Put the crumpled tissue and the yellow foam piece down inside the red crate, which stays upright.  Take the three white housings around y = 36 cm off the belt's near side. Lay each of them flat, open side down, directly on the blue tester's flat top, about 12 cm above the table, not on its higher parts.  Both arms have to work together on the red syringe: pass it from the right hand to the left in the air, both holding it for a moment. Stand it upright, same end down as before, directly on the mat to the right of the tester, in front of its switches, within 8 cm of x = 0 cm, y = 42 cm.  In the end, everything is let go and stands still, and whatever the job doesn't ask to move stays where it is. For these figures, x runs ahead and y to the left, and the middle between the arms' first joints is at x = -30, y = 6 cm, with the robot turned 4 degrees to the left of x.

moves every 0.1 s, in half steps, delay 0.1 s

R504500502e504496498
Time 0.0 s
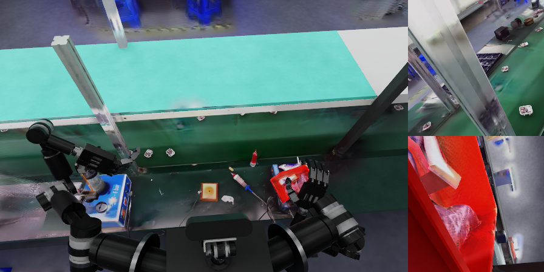C557 R621801385496562579416541464114e655789293 L391743393493534594600501507114e352748348

R511500509496494498500e518488495
R527498520492490495500e537474491
R540494529490486493500e553462490
R547488536487482493500e565448491
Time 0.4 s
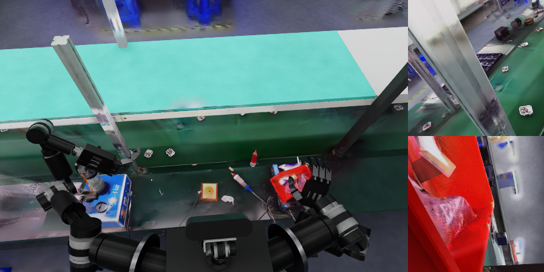C557 R627800388494565576420542458114e662783292 L391743393493534594600501507114e352748348

R551482544485478493500e575434494
R546472552483472493500e578420500
R534460557481466490500e579408510
R512452559479462490500e579398522
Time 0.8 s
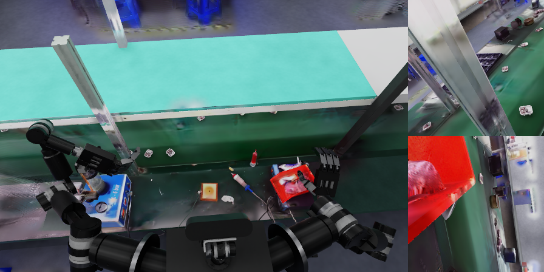C557 R637794399484574565432539438114e676768293 L391743393493534594600501507114e352748348

R486448557477458492500e569392537
R456446553475454492500e560390551
R426450544473450492500e549390564
R397458530468448494500e534396575
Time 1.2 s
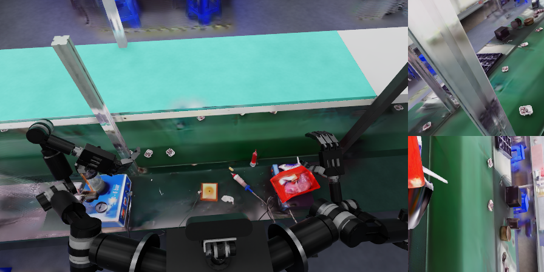C557 R632784410471583547453530417114e688749300 L391743393493534594600501507114e352748348

R377468513466450493500e522406584
R366480496466450493500e507418589
R361492477466452495500e497432588
R370486472466456493500e488440575
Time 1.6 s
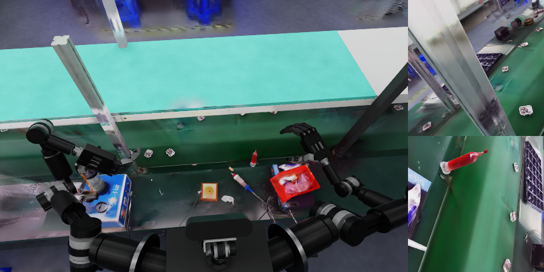C557 R602778411461592508492505400114e692730319 L391743393493534594600501507114e352748348

R385496459473462492500e481452569
R396518446470466494500e479472559
R425514456480476494500e485484543
R460508473488488497500e490492525
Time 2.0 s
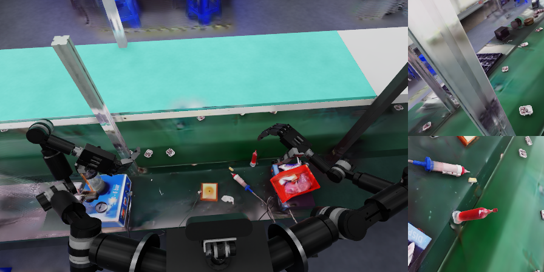C557 R583776404464592486513490401114e689722330 L391743393493534594600501507114e352748348

R485504487496494498500e497496510
R494502496
R498502498
R498502496
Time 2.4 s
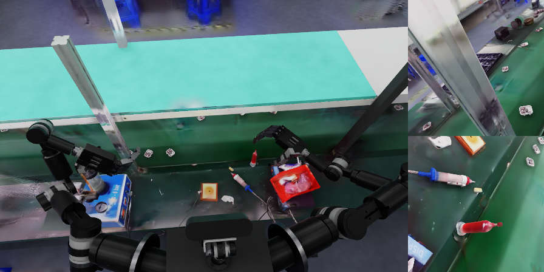C557 R580777402466592481516486402114e688721333 L391743393493534594600501507114e352748348

R498502496
R498502496
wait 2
R498502500e500500502
R494506504498498496500e497498510
R489514507497496490500e492494519
R485518513499494484500e488490529
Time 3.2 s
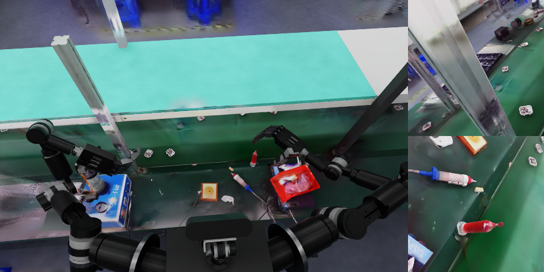C557 R579778402468593480517485403114e688721335 L391743393493534594600501507114e352748348

R479522516498492480500e481488539
R474524520498490476500e476486548
R470526524498488472500e470486554
R464526525498488470500e463488561
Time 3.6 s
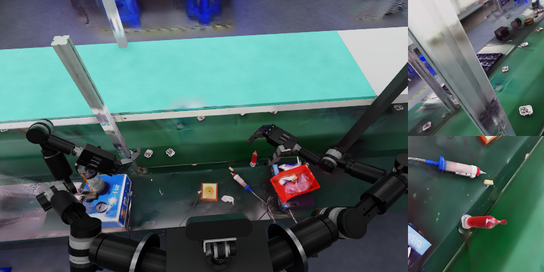C557 R574783407487597477521480404114e682718345 L391743393493534594600501507114e352748348

R460528527498488468500e455488565
R456526525496488468500e449490568
R452522524498488468500e441492568
R446518522500488468500e435496569
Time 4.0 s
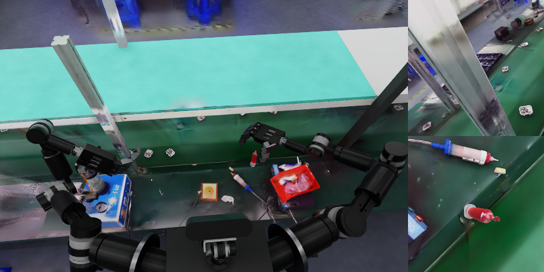C557 R567788412510597476523475406114e674716356 L391743393493534594600501507114e352748348

R437512513496490470500e427500567
R435508509496492470500e419502566
R434504503498492470500e413506562
R428500492498494472500e410510555
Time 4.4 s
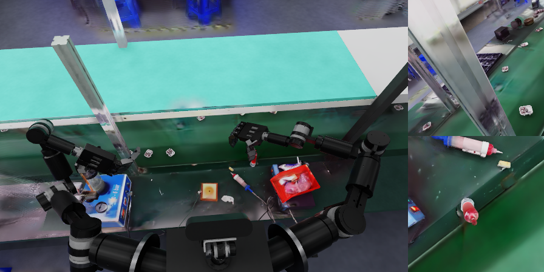C557 R552790415536590476522467408114e656716371 L391743393493534594600501507114e352748348

R427496482496496476500e406514549
R428492474494496477500e405518541
R431490465492496479500e403522535
R433488455491498481500e404524527
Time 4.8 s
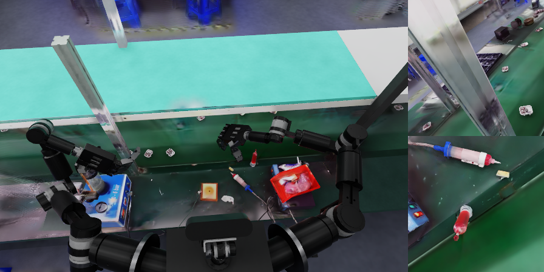C557 R540789412549583473518460410114e639718380 L391743393493534594600501507114e352748348

R440486449489498481500e406524521
R444486444489498483500e411524513
R451484438487500487500e417524508
R459484439487498487500e424522502
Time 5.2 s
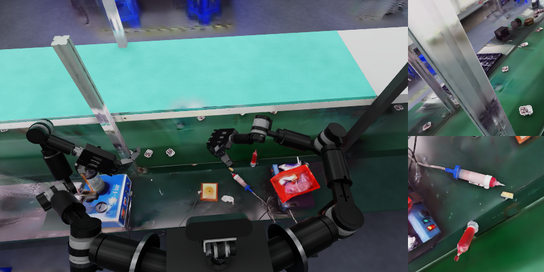C557 R527785400561573468513451414114e618723384 L391743393493534594600501507114e352748348

R466486441487498487500e430520499
R472486444489500491500e440518495
R478486450490500493500e450516494
R483490459490498493500e458514495
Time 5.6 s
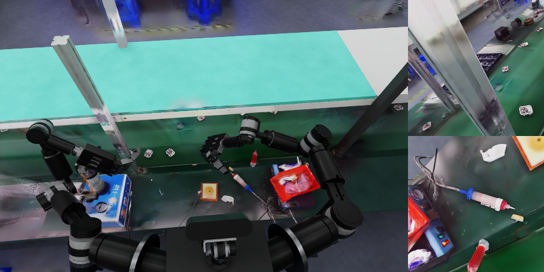C557 R521782389566565462509444418114e606727384 L391743393493534594600501507114e352748348

R488492467492498495500e468510496
R493496481e482506497
R496500494e492502499
hold
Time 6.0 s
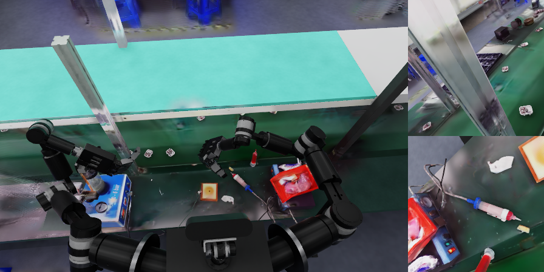C557 R520781385568562461508441420114e602728383 L391743393493534594600501507114e352748347

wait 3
L496500500e496500498
L484500499504496504500e483498489
L470498500507492509500e468494475
L458494499511492513500e453486464
L450490498515492519500e443476456
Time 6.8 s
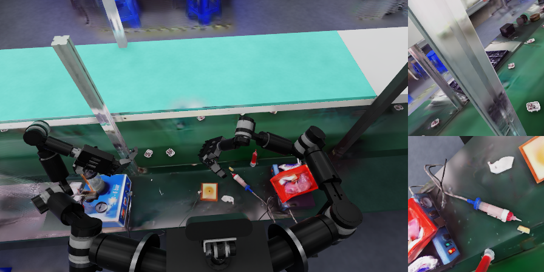C557 R520781385568562460508441420114e602728383 L385743393487529595599506511114e346746343

L450482496518494525500e438462449
L456474495522498532500e436446449
L468468496523504538500e442430451
L488464499523510544500e451412460
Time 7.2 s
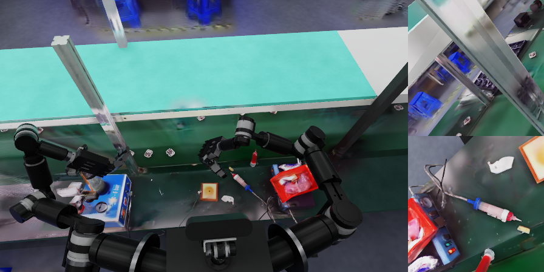C557 R520781385568562460508440420114e602728383 L377738392482513597596523515114e335737335

L514464499520520548500e466396473
L542470499518530550500e481386487
L568482499516538549500e500384502
L593498493512546549500e521386520
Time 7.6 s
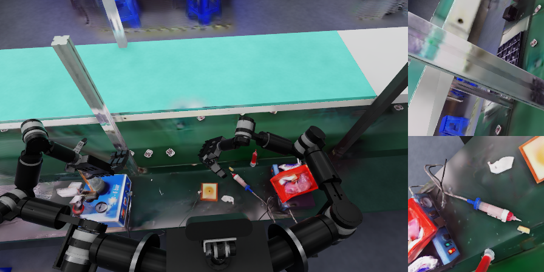C557 R520781385568562460508440420114e602728383 L382731392499493600585553505114e329717330

L608518484506552547500e538392533
L614536477501554544500e553404544
L613550467497554538500e562420551
L604560456496552532500e564438549
